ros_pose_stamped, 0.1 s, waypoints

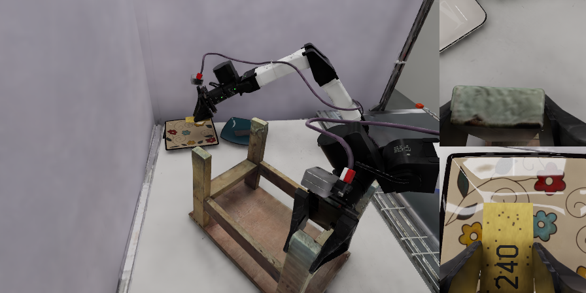R 627 -413 113, 90 10 -43, 12 -99 2, 37. L 432 247 229, 73 61 -32, 63 -77 -2, 48. Camera 583 472 644, -5 -79 -61, -100 6 0
right_pose: {position: {x: 0.6272, y: -0.4129, z: 0.1129}, orientation: {x: -0.844, y: -0.055, z: -0.532, w: 0.024}}
right_gripper: {position: 0.0367}
left_pose: {position: {x: 0.4320, y: 0.2473, z: 0.2288}, orientation: {x: -0.766, y: -0.267, z: -0.548, w: 0.205}}
left_gripper: {position: 0.0477}

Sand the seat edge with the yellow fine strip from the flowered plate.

right_pose: {position: {x: 0.6504, y: -0.4352, z: 0.0577}, orientation: {x: -0.858, y: -0.033, z: -0.512, w: 0.024}}
right_gripper: {position: 0.0000}
left_pose: {position: {x: 0.4317, y: 0.2473, z: 0.2288}, orientation: {x: -0.765, y: -0.270, z: -0.547, w: 0.208}}
left_gripper: {position: 0.0050}
